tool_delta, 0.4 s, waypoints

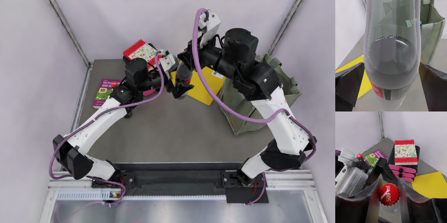R 35 447 469, -70 13 70, 71 0 71, 27. L 49 572 476, 93 4 36, 36 11 -93, 85. Camera 959, -3 87 49, 100 4 0

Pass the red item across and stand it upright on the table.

R520500505500510500473 L497496507501500501433
